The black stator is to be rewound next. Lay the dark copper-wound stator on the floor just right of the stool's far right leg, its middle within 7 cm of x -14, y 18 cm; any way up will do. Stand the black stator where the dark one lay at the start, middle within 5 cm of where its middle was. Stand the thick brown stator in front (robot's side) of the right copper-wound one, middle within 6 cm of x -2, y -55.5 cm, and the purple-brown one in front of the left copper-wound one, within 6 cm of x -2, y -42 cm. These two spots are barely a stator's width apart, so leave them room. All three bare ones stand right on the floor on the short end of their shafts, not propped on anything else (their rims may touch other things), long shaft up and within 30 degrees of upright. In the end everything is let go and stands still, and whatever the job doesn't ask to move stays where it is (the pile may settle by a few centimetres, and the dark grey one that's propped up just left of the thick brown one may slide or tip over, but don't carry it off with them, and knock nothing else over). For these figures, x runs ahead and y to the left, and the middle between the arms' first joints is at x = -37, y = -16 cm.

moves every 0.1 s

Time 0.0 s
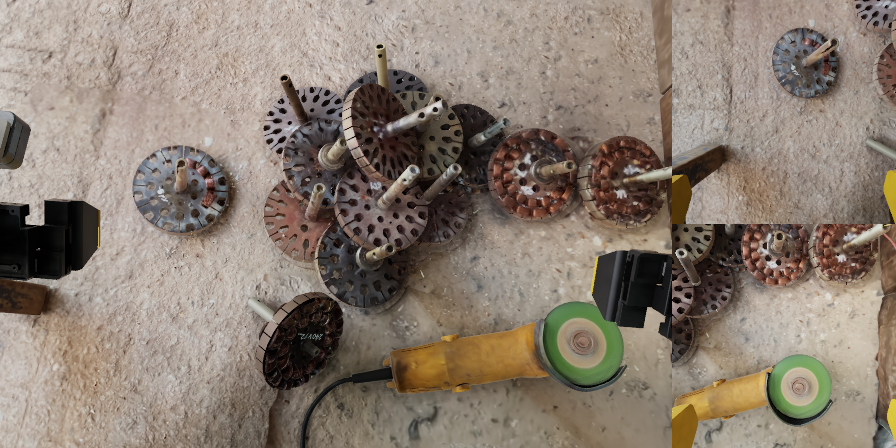C572 R576625274504588548600500491093 L431625289503589546600501491094

R492504512502503505490 L511509495496504498500
R484509524505506509490 L522518490492507495500
R478512534506508513495 L529525486489510493500
R474513540507509516488 L534526485488512492492
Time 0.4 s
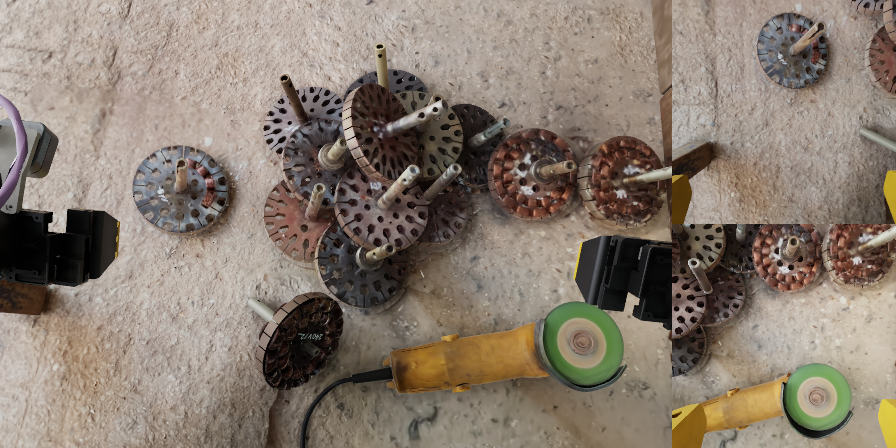C572 R571628279500587549599506488081 L435630288507591540599498485092

R473511543509510517488 L535524484488512491492
R470510543510510518493 L536523483488512491495
R476505534508508515500 L529519485489510492500
R476504535509508515490 L528518485489510493500
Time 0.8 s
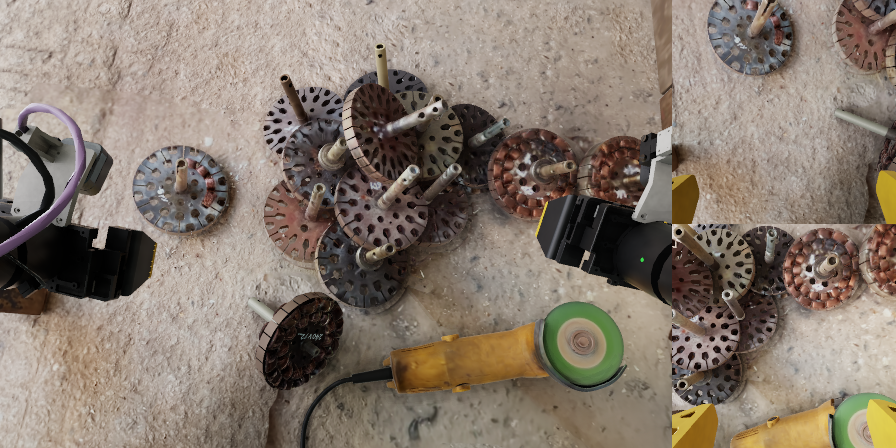C572 R563632289493584554596520481070 L444636285516594531597492475086

R474505537509508516490 L528519485488510493500
R469509540508507517495 L532522484487511492500
R473507535507506515500 L527518485488509493500
R474506536508506515490 L527518485489510492494
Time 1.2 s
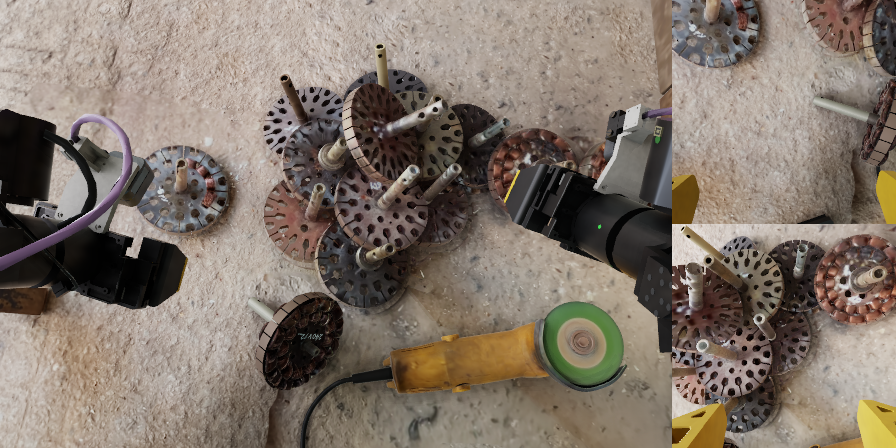C572 R556636297487581558592531477063 L451641283522595523594486468086

R473506537509507516490 L529518485489510492494
R469507541509507517495 L532521484488512491500
R476505533507505514500 L526516488490510493500
R476508531506505513493 L526516489491510493500
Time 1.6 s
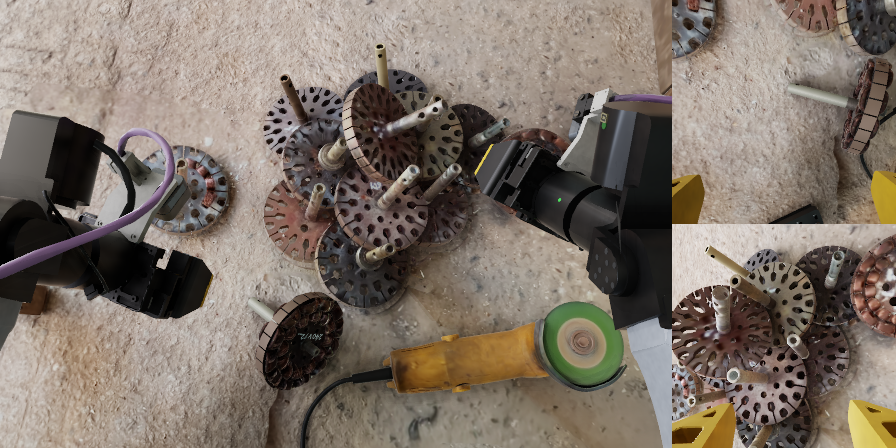C572 R548640307480575563586544474052 L458647280528595510590478462081

R475511530505505513493 L528518489490511493500
R477511525504503511500 L526516489491510493500
R475513529505504512500 L528518489491511492495
R475510533507506514500 L530518488491511492495
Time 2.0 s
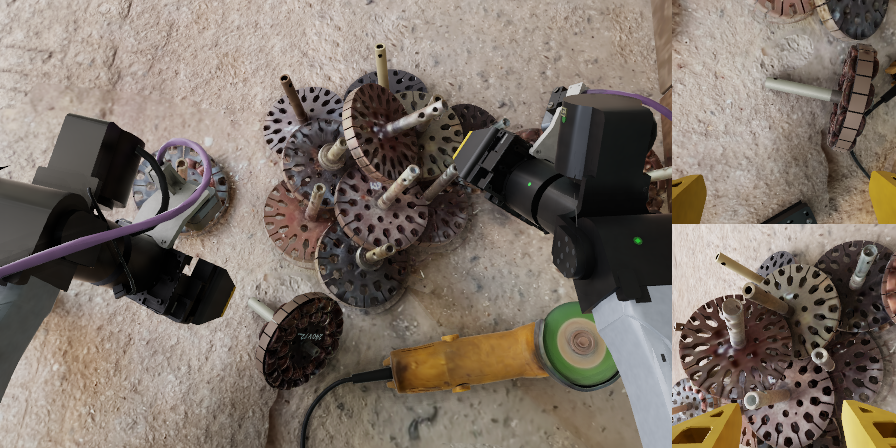C572 R542645314477572565580552471047 L464653277532595500585471457077

R471510538508506515500 L534520486490513491500
R478505531507505512500 L526515489491510492500
R484500525507504510500 L525515488492509492500
R488494519507503509500 L524513488492509492500
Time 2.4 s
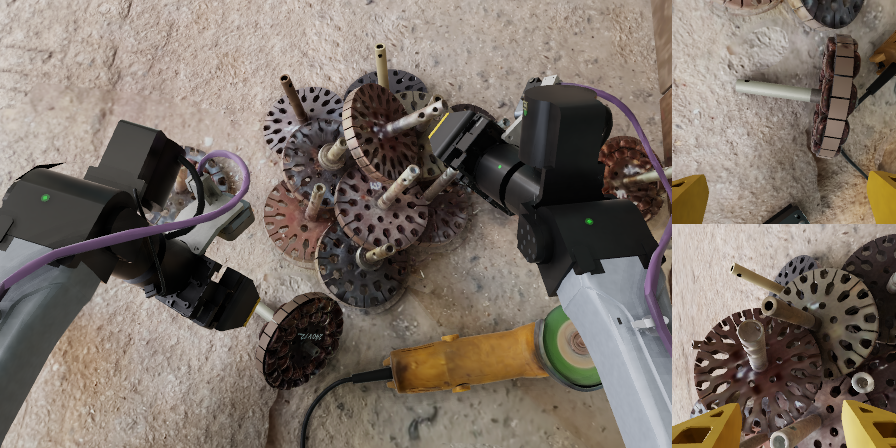C572 R536648321473567569574560470047 L471658276536593491580465451076

R489495517506503507500 L526515486491510492500
R488499515504502506500 L524514487491509493500
R489501512503501505500 L520511488492507494500
R492500510503501504500 L516506489494505494500
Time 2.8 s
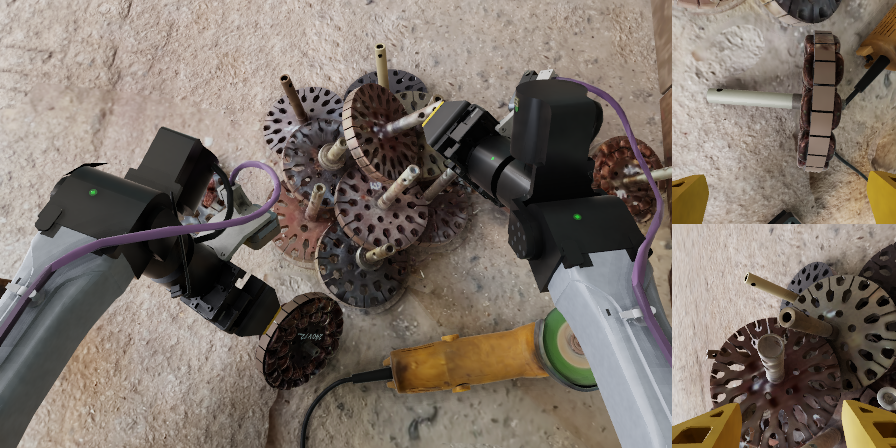C572 R534648324472564571571564470047 L477662274538591484575459448076

R494498508503501504500 L514505490494505495500
R495499507502500503500 L513505489494505495500
R495500505 L513506489494505495500
R495501505 L513506488494505495500
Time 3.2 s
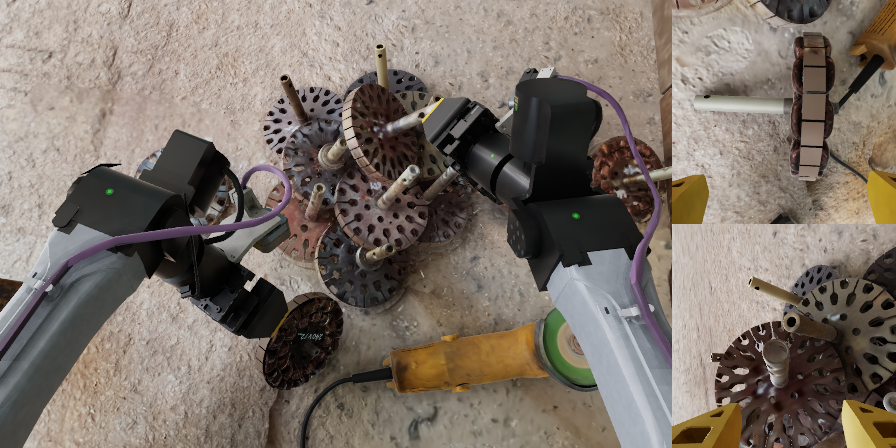C572 R534647325472563572570565470047 L479664273539590481573457447076

R495500504 L513505488493505496500
R495500504 L512504489494504496500
R496499502 L510503490494503496500
R497499501 L507500491495503496500
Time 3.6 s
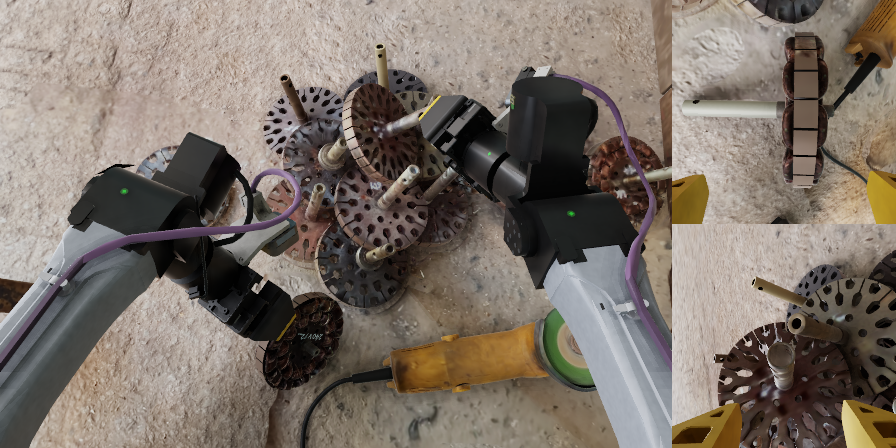C572 R533648326471562573569566471047 L481665273539590479572456446076

L506500491495502497500
L506500491495502497500
L506500491495502497500
L504500492496502498500
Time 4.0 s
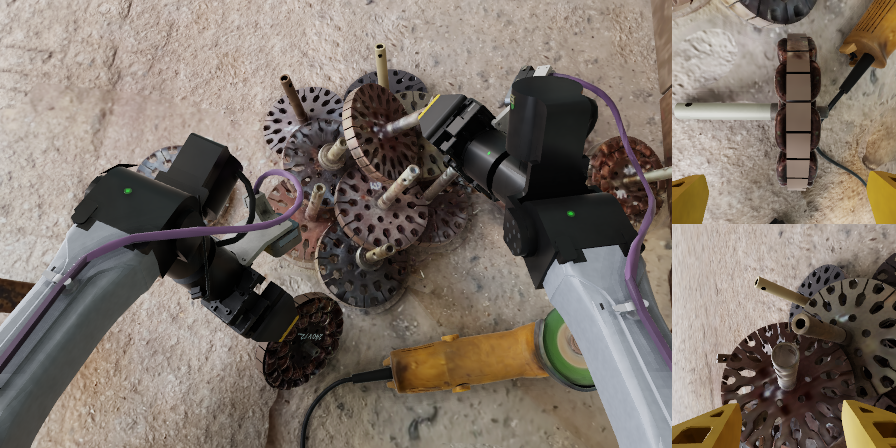C572 R533647326470562573569567471047 L482665272541588477570454446076

L502500493496502499500
L500500494497501499500
L499500495
L498500495
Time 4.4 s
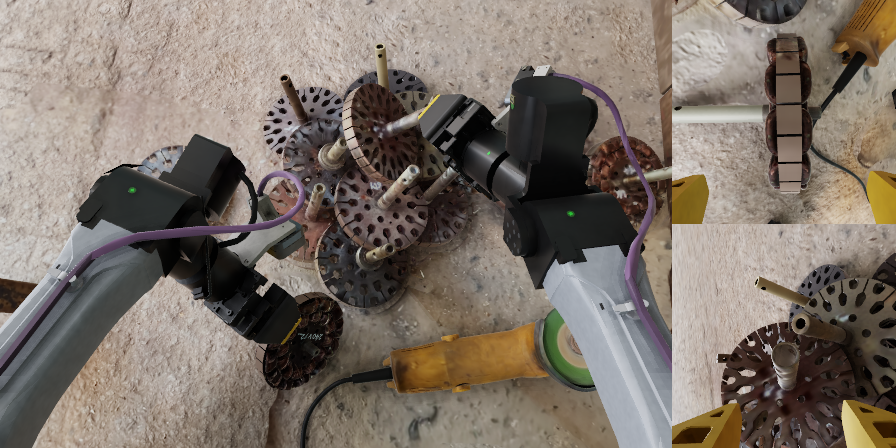C572 R533647326470562573569567471047 L483665271542587476569452446076

L498500496
L498500497
L498500498
hold
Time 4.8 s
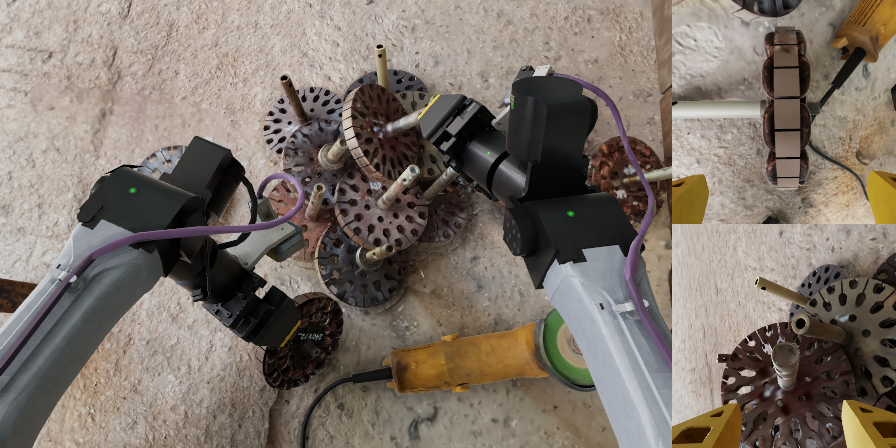C572 R533647326470562573569567471047 L483665270542587474569451446076

hold
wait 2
R497505505501500500500 L504507497
R494509511502500500500 L508515493499499498500
R491513517503500500500 L514522491499498497495
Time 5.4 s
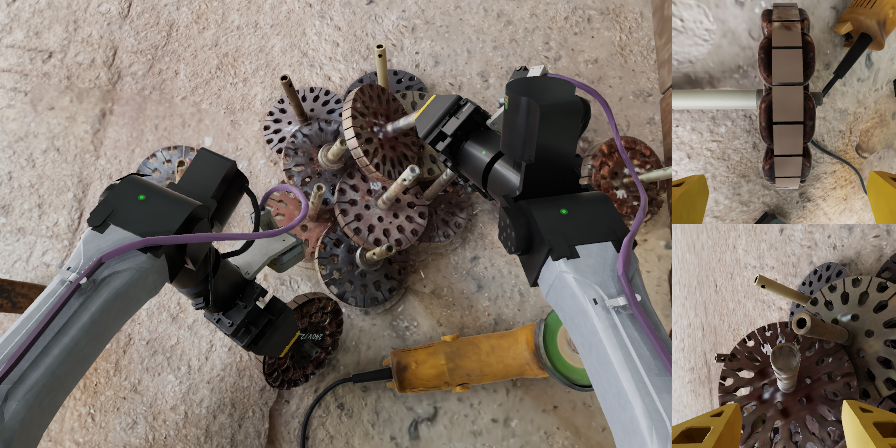C572 R531650327469562572569567472047 L482669266540586469569449448075

R491514521504501500500 L520523496502497495495
R494511522504502500489 L522520502505497495490
R496507521505502500489 L522517506506497494492
R498501518505503500489 L519511509507497495491
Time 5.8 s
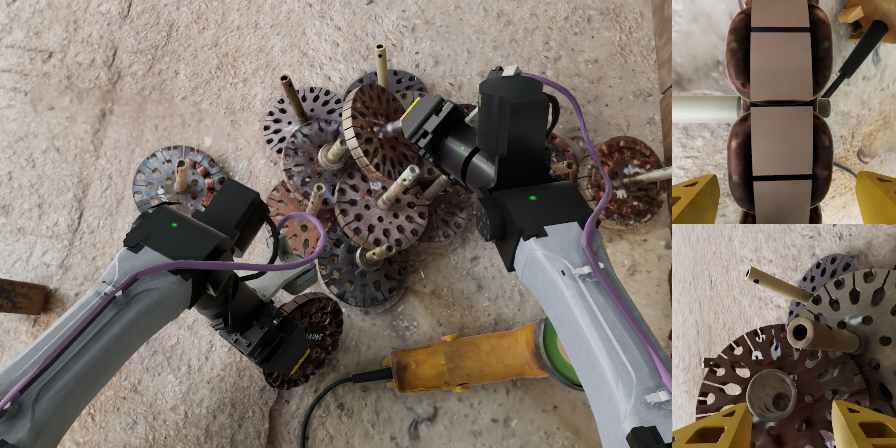C572 R528657332468562572569567473035 L486677262541585467569448450064

R500496516505503500494 L517508510507497495495
R501492512505503500495 L513503512506497496495
R503490510504503499500 L511500512506497496500
R504489509504503499500 L509498511505497496500
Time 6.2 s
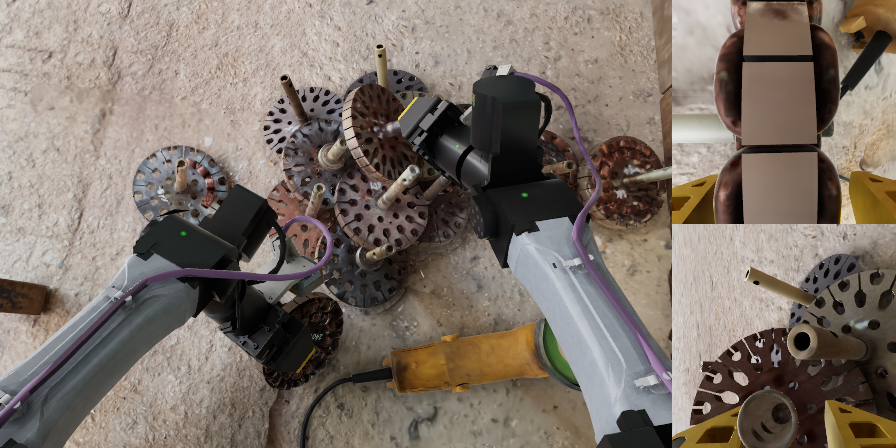C572 R527658333467561572569568474029 L488679262542585469569448449058

R504489508504503499500 L508498510505498497500
R504489508504503499500 L507498509504498497500
R504489508504503499500 L507497509504498497500
R504490508503503499471 L506497507504499497460
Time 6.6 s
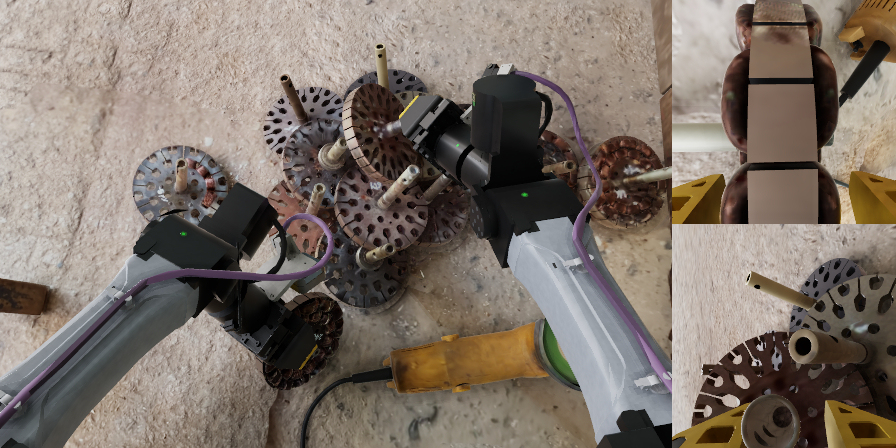C572 R527657334468561573569568474029 L488679263543585470569448450058

R503491507503502500471 L505497505503499498460
R505496504501502499486 L503498503502500499463
R503496504501502500485 L504496502501500498471
R502496503501501500485 L504496501500500498471
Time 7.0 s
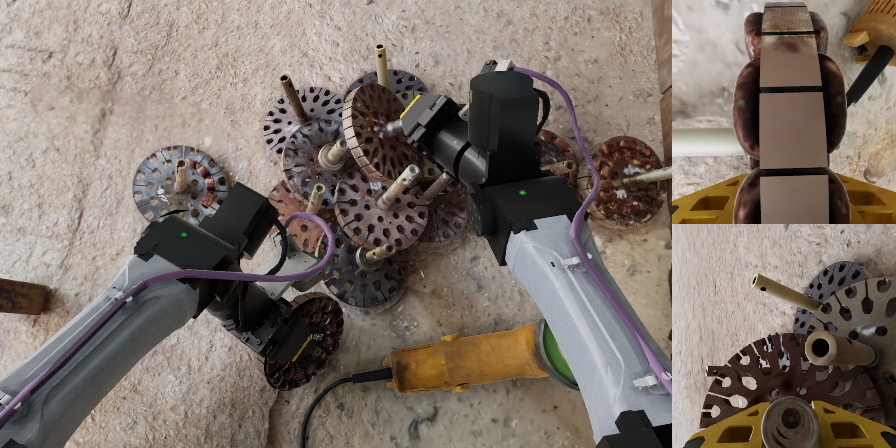C572 R527656334469560573569568474016 L488679264543586472569449449030

R502496503 L504496501500500498471
R502496503 L503496501
R502496503 L503496501
R502486503504501501490 L508486501500500495490
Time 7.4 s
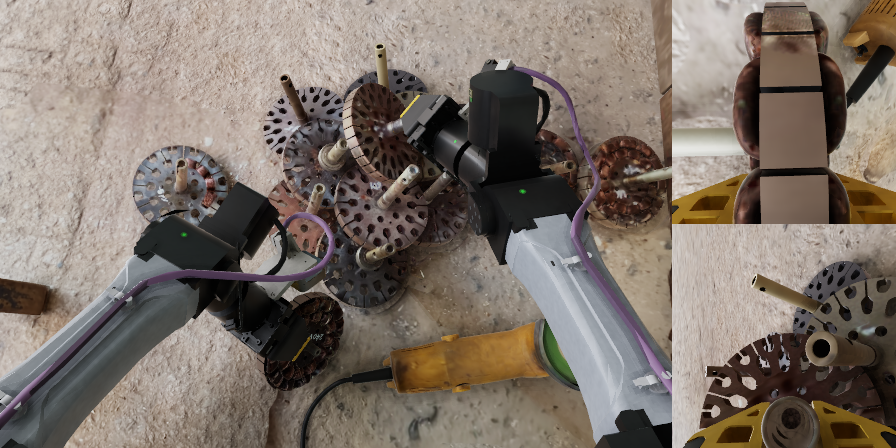C572 R527656334469560573569568474016 L488679264543586472569449449030

R501476503506501502490 L513476501500500492490
R501466504508500502490 L518466501501500489490
R501456504510500503490 L522457501501500486490
R500457504510500503490 L521457502501501486490
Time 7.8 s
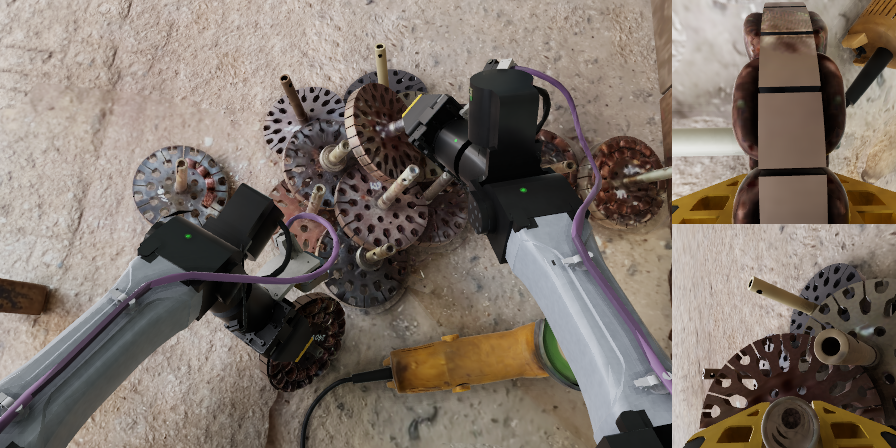C572 R528656334471562573569566472016 L490679264542586472570450450030

R499458504510499504490 L519458502501501486490
R497458504511498504490 L517461502501501486490
R494457504511497505490 L515464500500501486490
R493457504512496505490 L515465499500501487490
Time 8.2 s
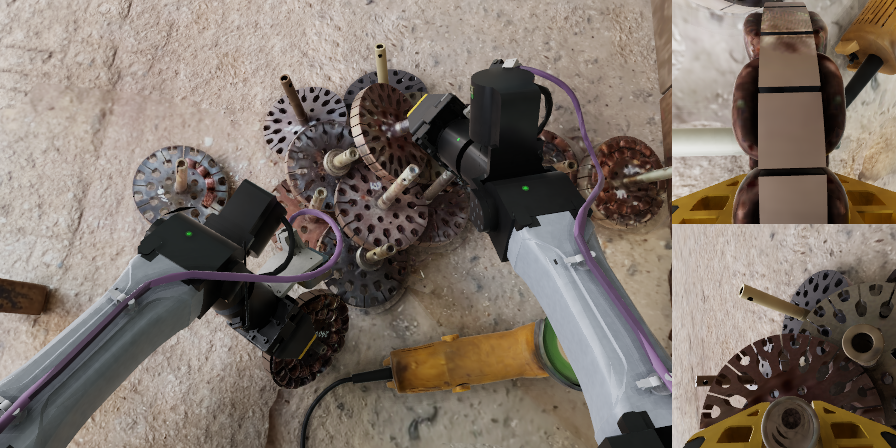C572 R529657335474563573570565469016 L490677265542586473570450449030

R492457504512496506490 L515465499500501487490
R491457504512495506490 L515467500500501487490
R492458504512495506490 L514471499500501487490
R492459504511496505490 L512477497500501488490
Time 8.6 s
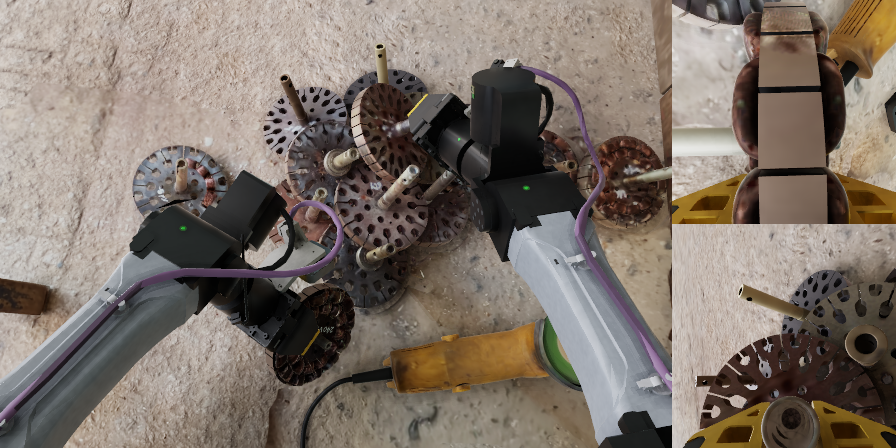C572 R529657335474563573570565469016 L492673265545585474568448449030

R492460504511496505490 L509484496499501490490
R492461504511496505490 L507492496499501493490
R492462504511497504490 L505497499499501496490
R494466504510498503490 L504499501500501497490
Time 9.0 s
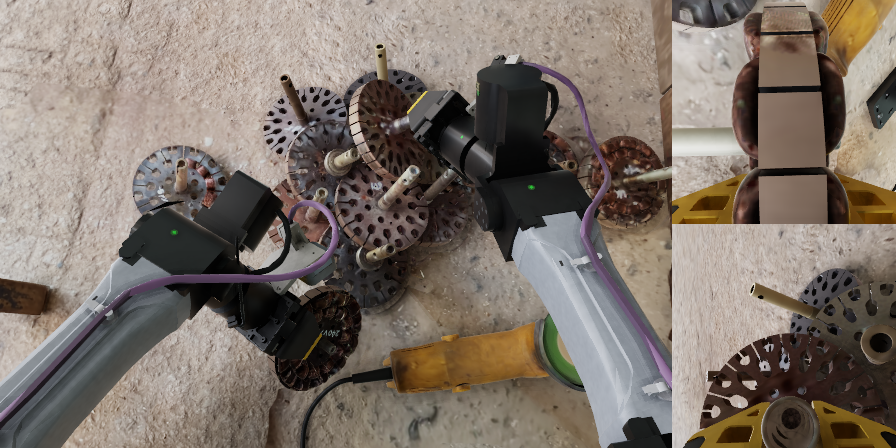C572 R529654334471562573569567471016 L493669264550582473565444449030

R495471504509499503490 L504499502
R496480505507499502490 L504499501
R499491506505501501490 L504499501
R501501507503502500490 L504499501
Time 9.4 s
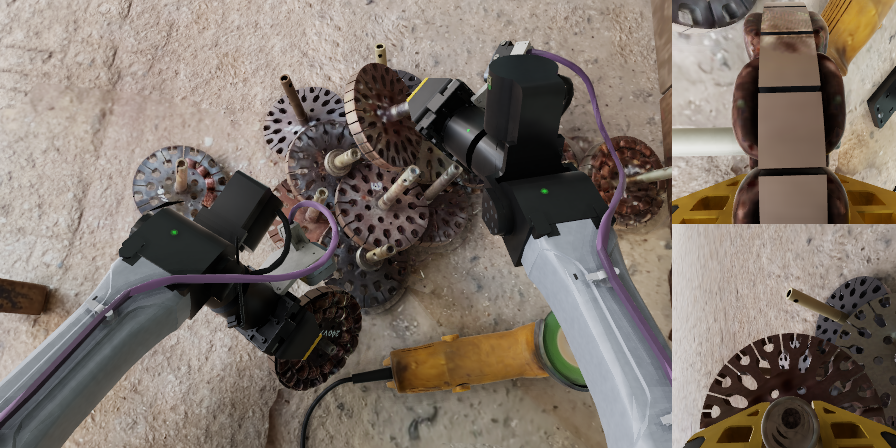C572 R527645334467555576567571478016 L493669264550582473564444448030

R503506507502503499490 L504499501
R503505507502503499490 L503499500
R504501505499503491490 L494501505503493499490
R504497503497503483490 L484502510508486500490
R503491501496503476490 L474503514512479500490
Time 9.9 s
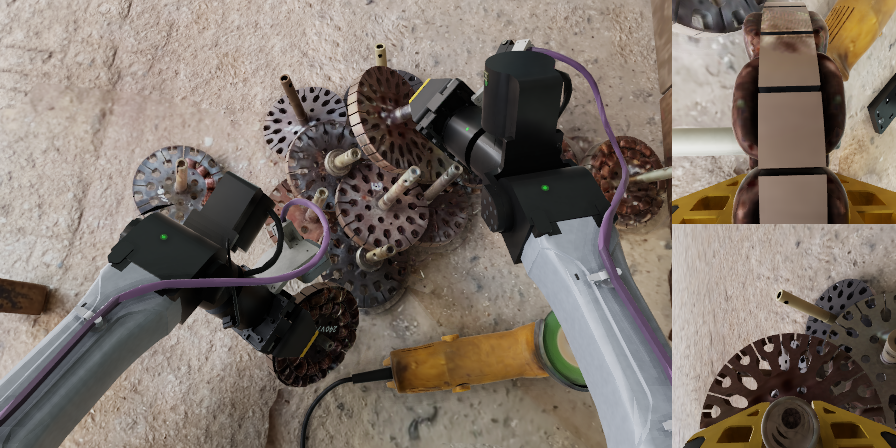C572 R528644333473560575572565475016 L491668265553582479566445450030

R501487502496501472490 L466504516515475501490
R501492500494501469490 L462506519516474502490
R504501499492501467490 L461507523517474502490
R512506491490503465490 L460507528518474502490
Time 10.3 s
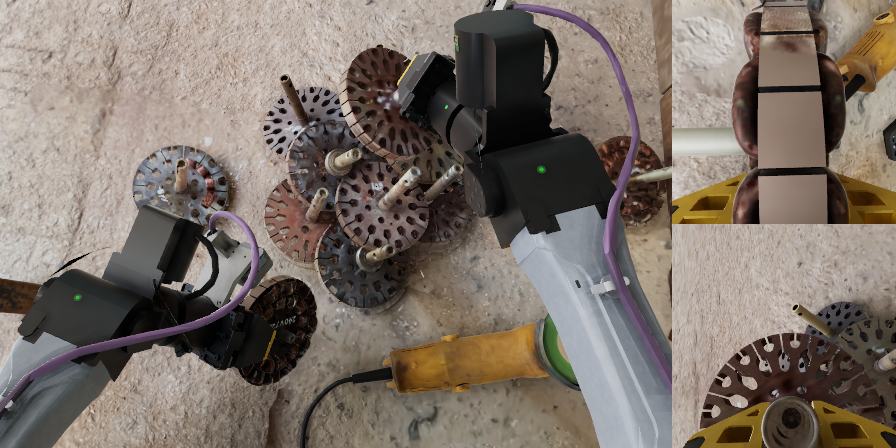C572 R524631332484563576584549478016 L479668265555584499577449462030

R520507484488505464490 L458505532521474502490
R523512486489506469490 L471503532519481502490
R532517483489507474490 L474501532519484502490
R540521480489508478490 L476500533519485502490
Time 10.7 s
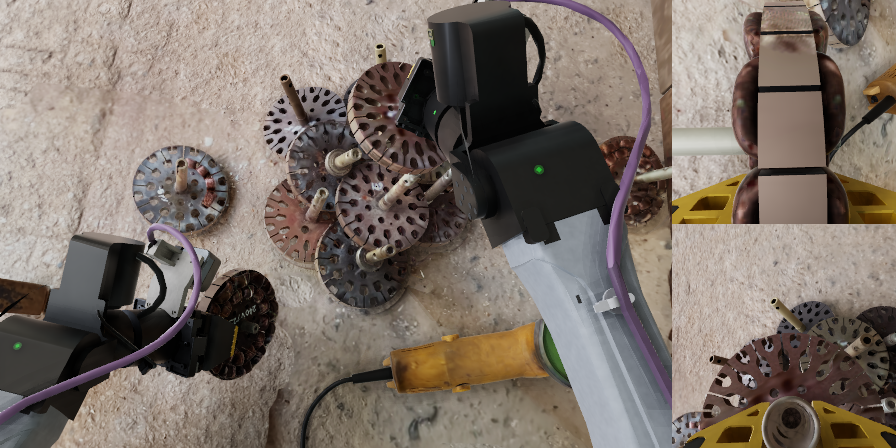C572 R526629326496569572591532475016 L468669266552584516584453473030

R546522472489509480490 L473500532520485501490
R542518472490508482490 L476499532519487502490
R550513469491508482490 L476497533519487503490
R557509468492509481490 L475496534520488503490
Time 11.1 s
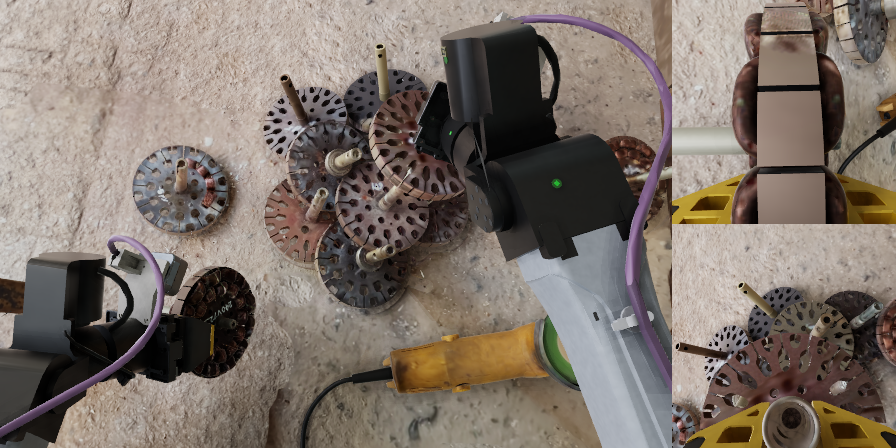C572 R533631320502574567592525470016 L461669267550583526587454482030

R562509467492509480490 L471496534521487504490
R555512471491508480490 L474496535521489504490
R556519473489508480490 L473494535521489504490
R557525475488507480490 L471493536522489505490
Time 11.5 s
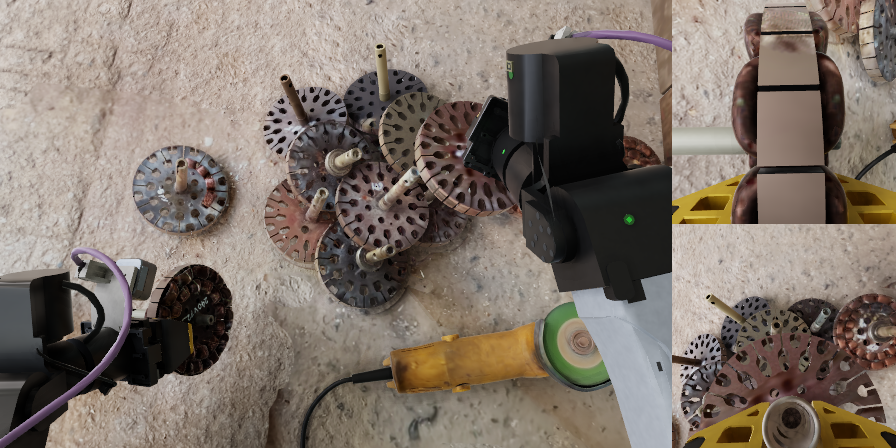C572 R544627314509573567591521465016 L455669267546582534588454489030

R560529474487507480490 L466492537524487505490
R551527477487506481490 L472491537523490506490
R551526479488506481490 L472490537523491506490
R552526480488506481490 L470488538523490506490
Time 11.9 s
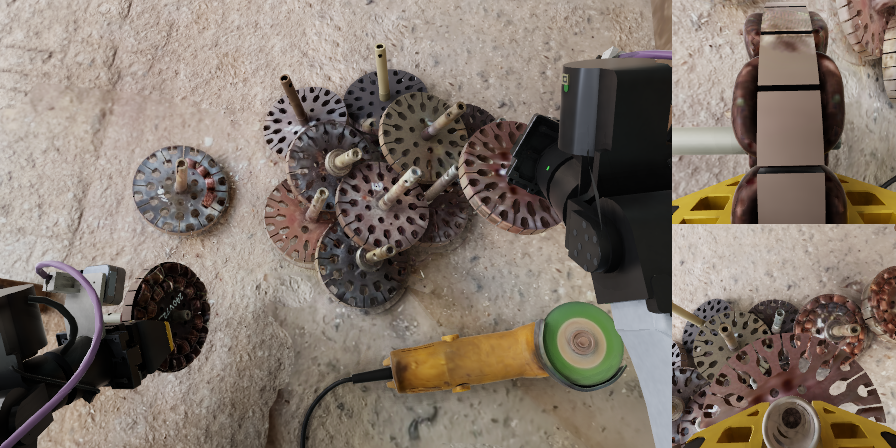C572 R557630309517576563590514459016 L448670268540580545589455499030

R556528479488507481490 L464487538525488507490
R549525483489506482490 L468487538524490508490
R549527484489506482490 L468485538524490509490
R550528484489506481490 L466484538524489509490
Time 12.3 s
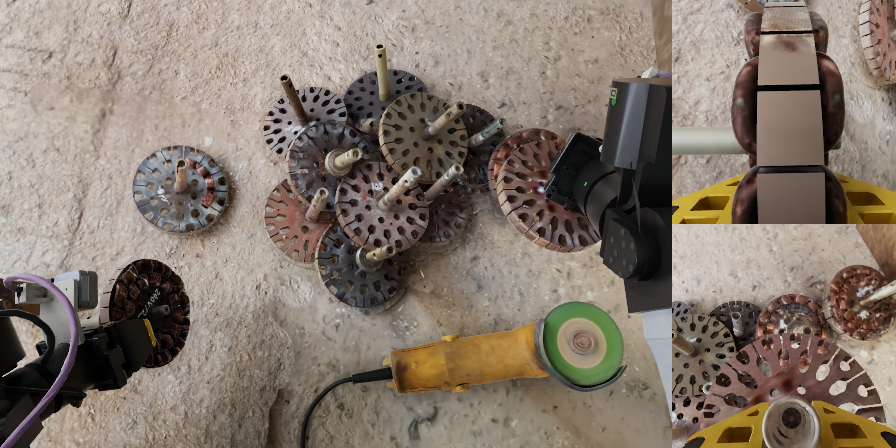C572 R568634306524577559588507454016 L442671269535578553589455507030

R554532482488507481490 L461483537525487509490
R548528484488507482490 L464483537524489509490
R549531482486507481490 L463480537525488511490
R549533482486507481490 L462478537526487511490
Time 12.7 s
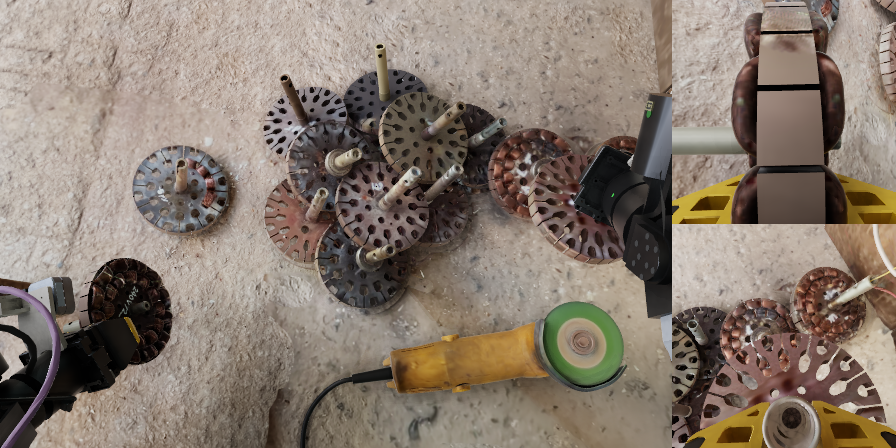C572 R578639304531577556586502449016 L436672269527575560588455516030

R553537480485508481490 L458477536526485511490
R557541476483510480490 L452475536527482512490
R558542473482510479490 L450472537528481514490
R553540474482510479490 L452469537529482516490
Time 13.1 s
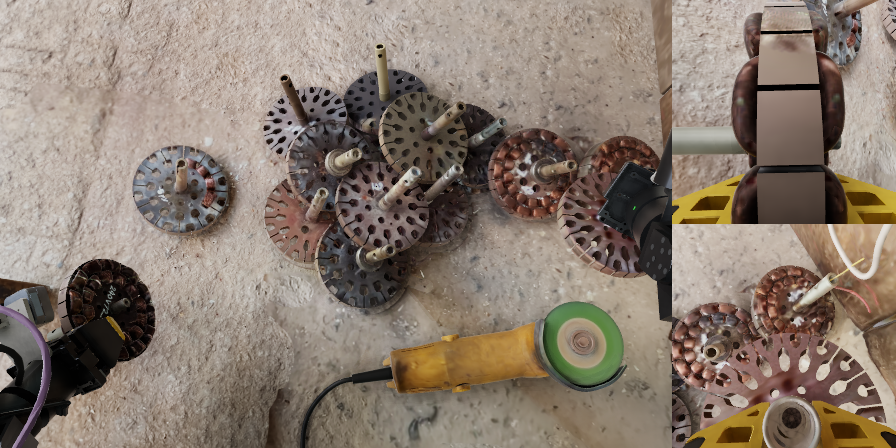C572 R589646302539577550582495444016 L429673269518571568584453527030

R550542472482510478490 L455471537528485517490
R549544471481510478490 L456473536528486518490
R546543471481510479490 L457474536527486519490
R545545466479511479490 L462478534524490519490
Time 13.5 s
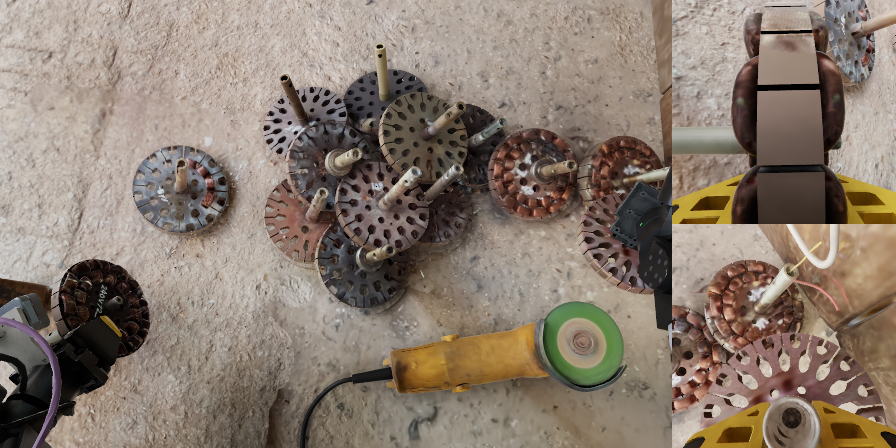C572 R598655299548575545578487439016 L427677270512568573582452532030

R545548462478512478490 L465481534522494520490
R539544464478511479490 L465477535522495520490
R534546461477511479490 L465476535522495520490
R531547459476512479490 L466475534521495520490
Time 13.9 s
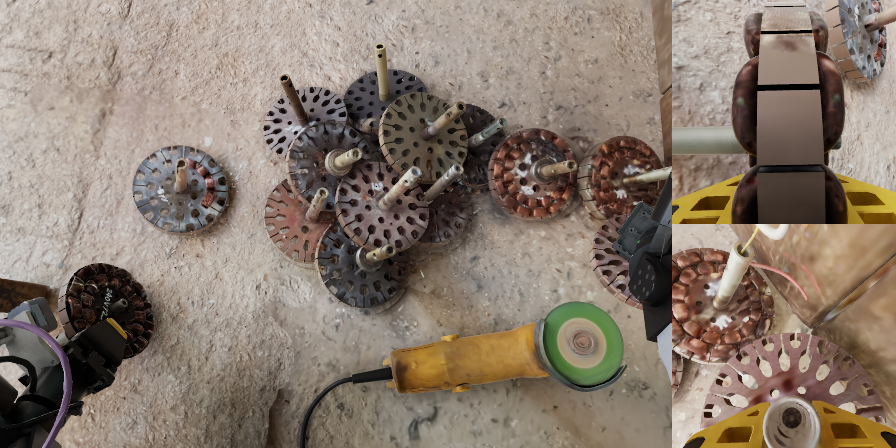C572 R603662295555573540574481435016 L427681270512568573581451532030

R528549458476512479490 L462484525514491520490
R525550455474512480490 L459494514505487520490
R523553456474511481490 L456502505498484520540
R520555457474510483490 L453510497491481520540
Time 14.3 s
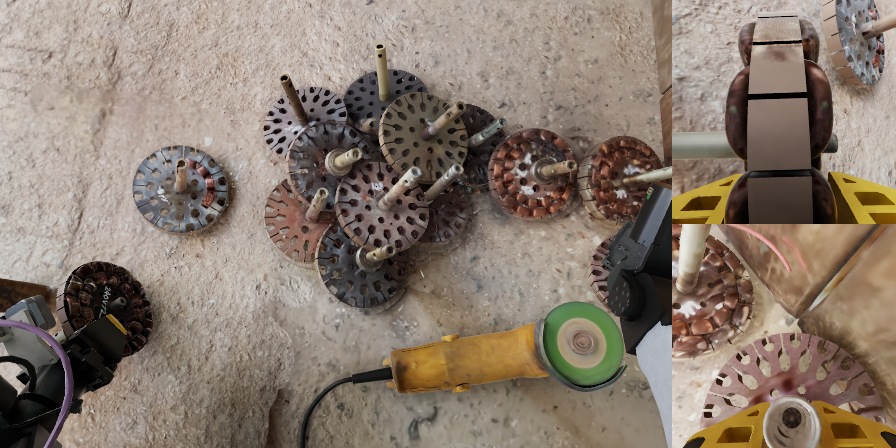C572 R606672291561571536569475432016 L425678272509564577583453529051

R518554461475508485490 L456510493490483519536
R516552463475507486490 L466529481483484512506
R516544463476507486490 L476536467479487506500
R516537463476507486490 L483534456476491503500
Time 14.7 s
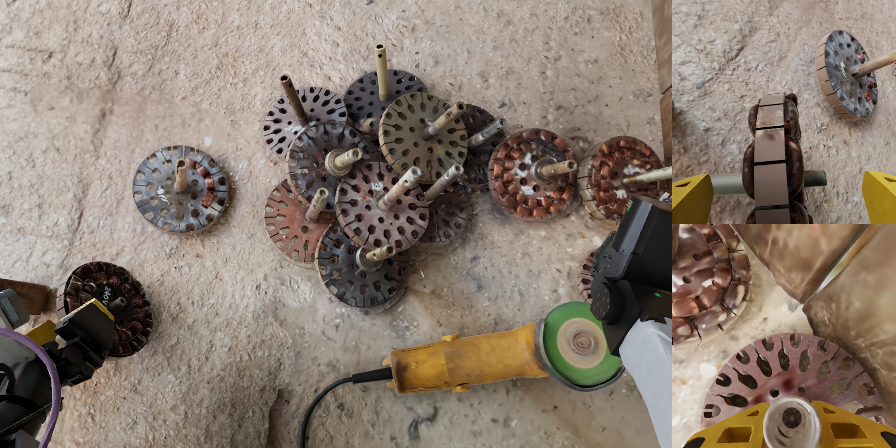C572 R606680291562571534568473432016 L420670272500559581587461529072

R507539454471505492490 L493524459480494496500
R497546446464502498490 L503519466483497490500
R498546444464502498535 L506529474483497489500
R497543446464502497535 L510525478483498488500
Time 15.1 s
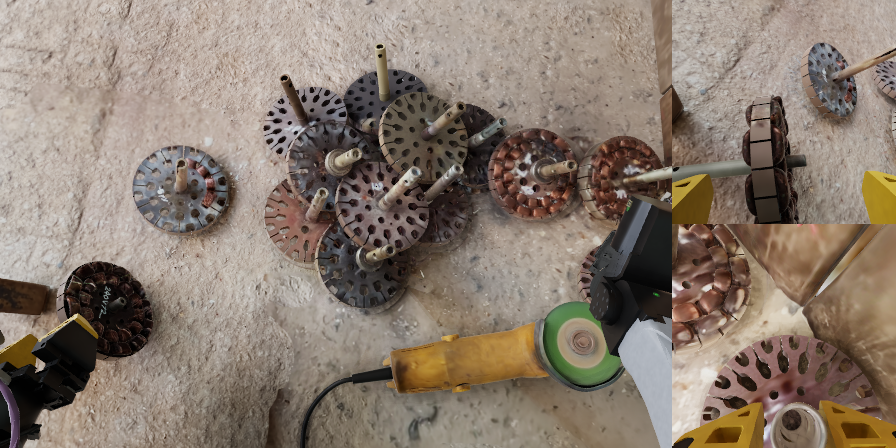C572 R607679292563569535567475431036 L422661268504556583588458524072

R494542446464502497526 L511519479483498487500
R491552440461501499500 L503522481483496490500
R491559436458502500500 L496534483481493491500
R493562434458502500500 L493548484478492491500
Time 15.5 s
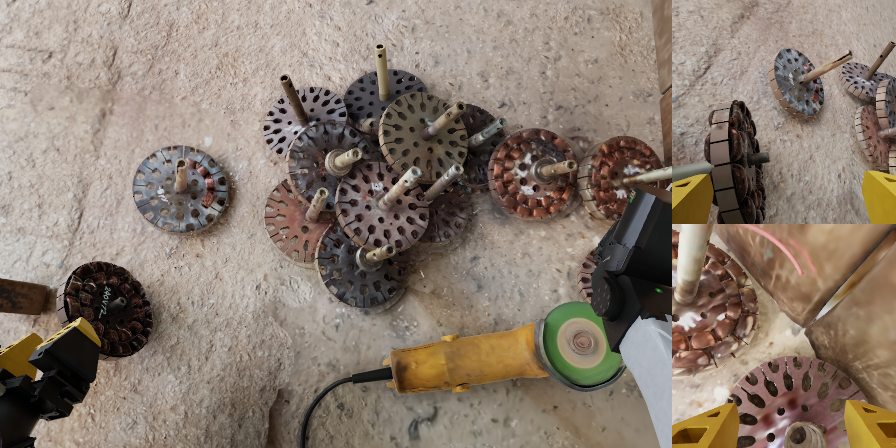C572 R607674294564566538567476430050 L426654266511551585588454516072

R493563434458502501500 L490551485477491492500
R492563434458502501500 L487550486477490493500
R492564434458502501500 L486550486478490494500
R492563435458502502500 L486548486479490495500
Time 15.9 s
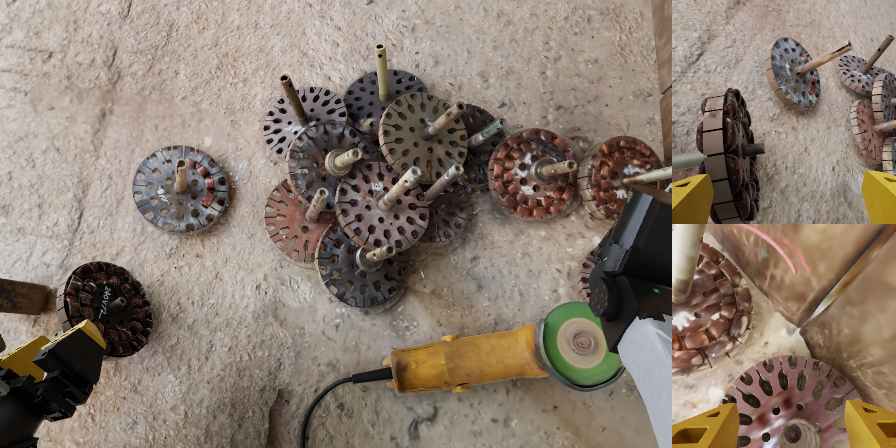C572 R607675294566565537566474429050 L427655266514553584586451516072

R492562437459501503500 L486542487480490498500
R492553443463501504500 L486532488483491502500
R490536454471500503500 L491510490489494502500
R489516463478500503500 L492504491492495502500
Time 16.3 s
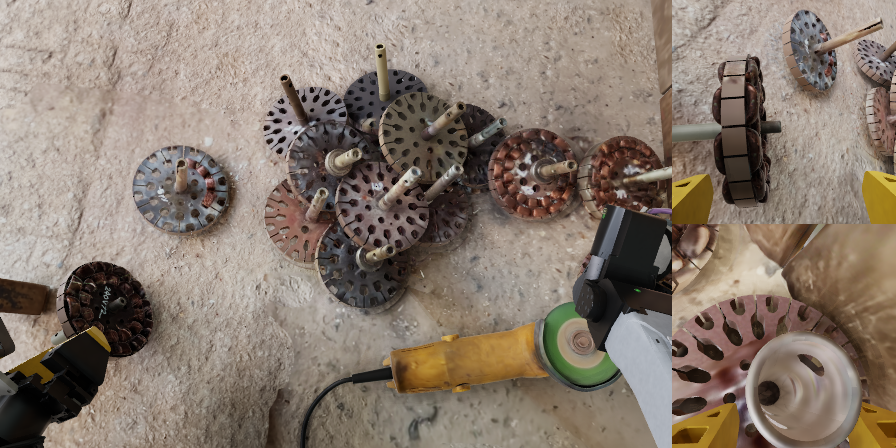C572 R606686284567571521564458436050 L427663264516561578581447525072

R487503468483500502500 L493502493494496502500
R485490480492500503500 L492499495495497505500
R483478491500499504500 L492497497496497506500
R483473497505500504500 L491497497497497507500
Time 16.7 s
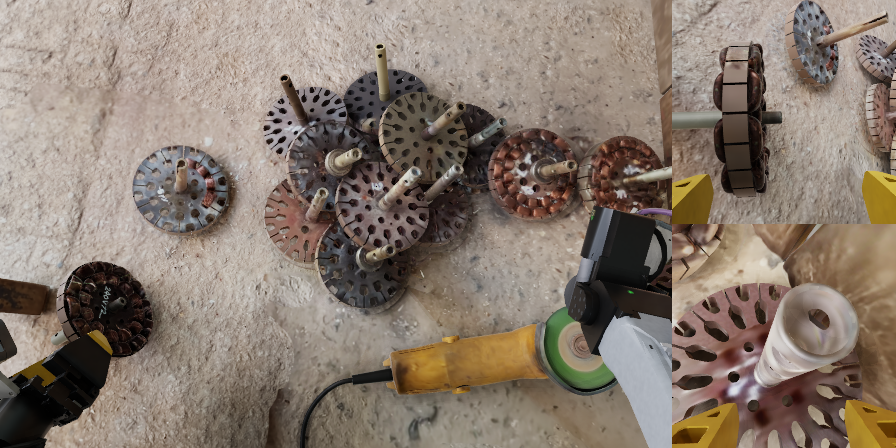C572 R603683283567571522565457437050 L427664263516562577580446527072

R484469500507501505500 L490497498497497507500
R486470500506501506500 L491498498497497506500
R487472499505501506500 L493500498497498505500
R488476496504501506500 L496501498498499503500
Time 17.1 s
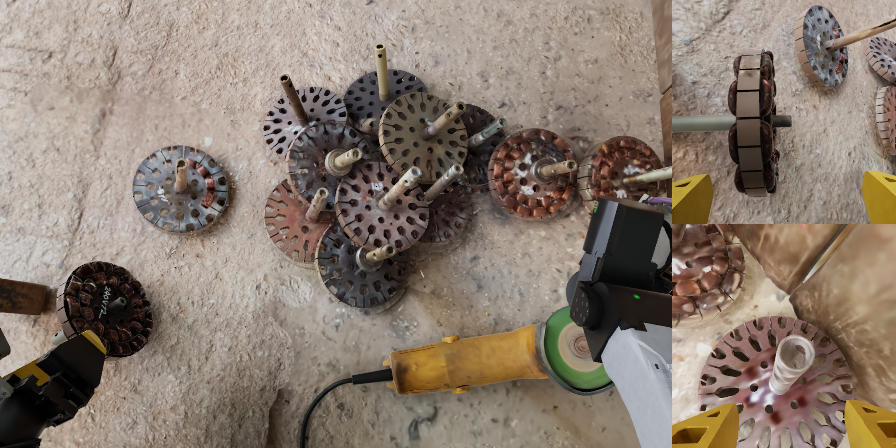C572 R601674287568567530565464433050 L425663263512564576581450530072

R488482495502500507500 L498501499
R488486493501500507500
R489487493500500507500
R489488493500500507500
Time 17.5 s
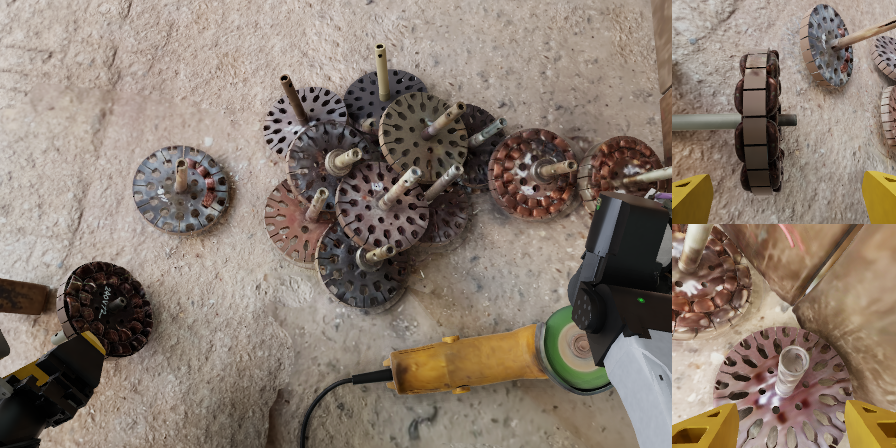C572 R600670288567566533565468431050 L425663262511565575582451531072

R489488494500500507500
R489489494500500507500
R489489494499500507500
R490491493499500506500
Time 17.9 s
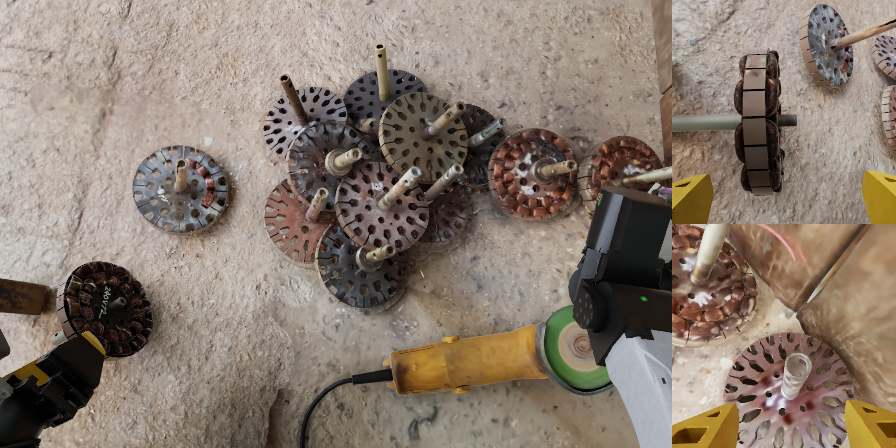C572 R599668290567565535565470430050 L425663262511565575582452530072

R491494491498500506500
R492496490497499506500
R493497489497499506500
R493497489497499506500
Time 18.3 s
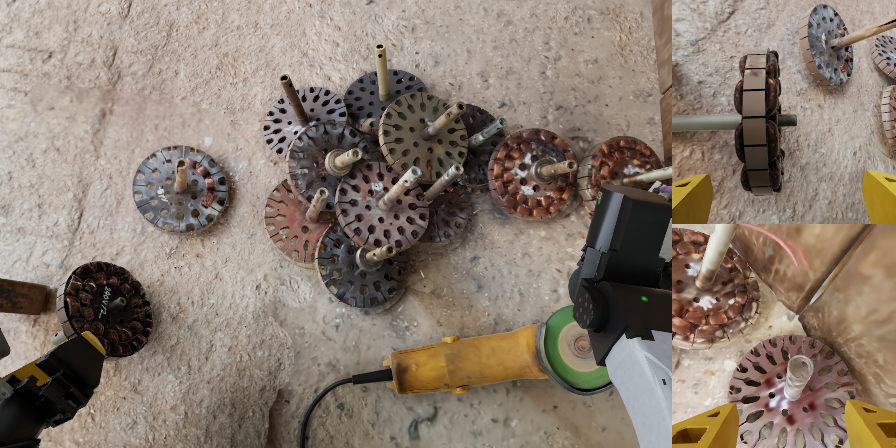C572 R598667290567565536566472430050 L425663262511565575582452530072

R493498489496499506500
R494499490496500505500
R496503490495500504500
R497506490494500503500
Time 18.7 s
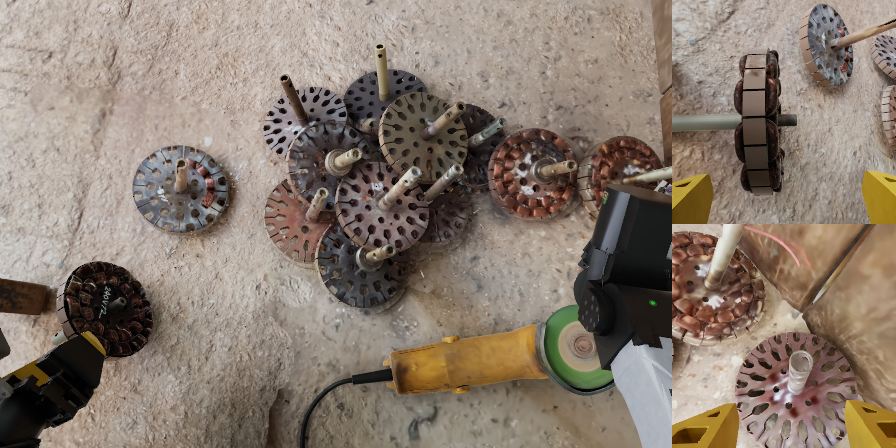C572 R597665290564567537567475430050 L425663262511565575582452530072

R498506491495500502500
R499503494496501501500
R500501497
hold
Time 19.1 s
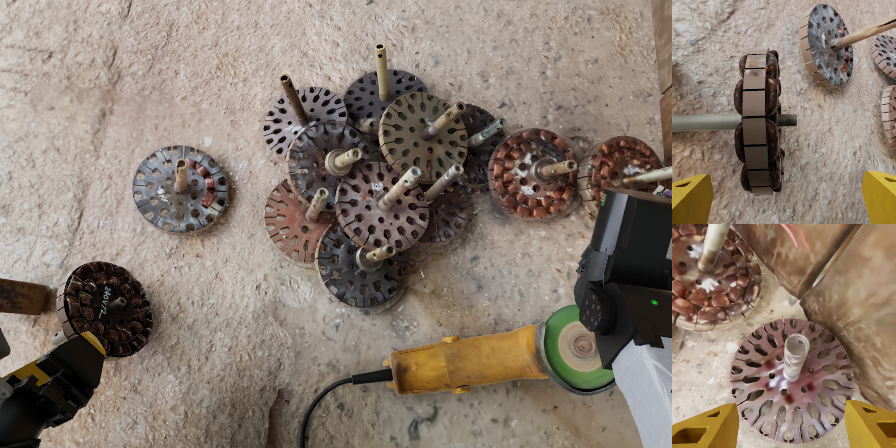C572 R596666287563570534567473431050 L425663262511565575582452530072

hold
hold
hold
R486500504499496504500 L504495500500505502495
R471500508499492509500 L508489501500511506495
